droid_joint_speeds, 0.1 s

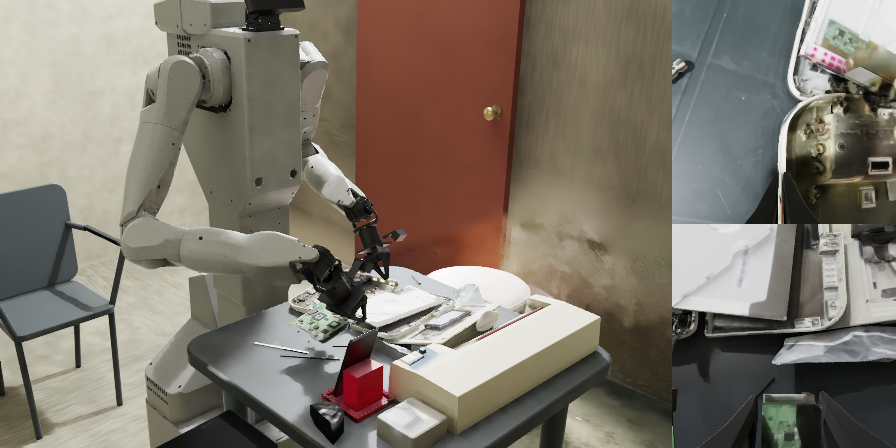R joints -21 -31 33 89 15 -21 76, 553 -101 95, -1 59 -81, 100 2 0, 37. L joints -36 23 -7 -124 56 34 -36, 341 221 32, 61 -7 -79, 23 -94 26, 3. Camera 1668 -1191 894, -69 64 -34, 68 74 0

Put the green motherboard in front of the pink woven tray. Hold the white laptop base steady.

[-0.13, -0.09, 0.01, -0.33, -0.08, 0.49, 0.22, 1.00, 0.00, 0.00, 0.00, 0.00, 0.00, 0.00, 0.00, 1.00]
